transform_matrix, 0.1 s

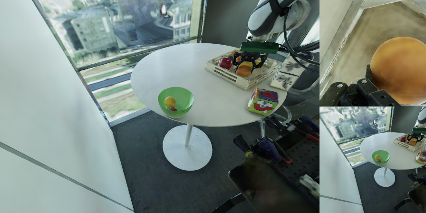R 530 -126 42, -3 0 -100, 81 59 -2, 68. Camera 153 539 448, 65 -26 -71, -44 -90 -8
matrix: -0.591 0.807 -0.027 0.530 0.807 0.591 0.003 -0.126 0.018 -0.021 -1.000 0.042; gripper: 0.068

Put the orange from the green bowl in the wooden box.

matrix: -0.583 0.813 -0.001 0.533 0.813 0.583 0.004 -0.124 0.004 0.001 -1.000 0.042; gripper: 0.088
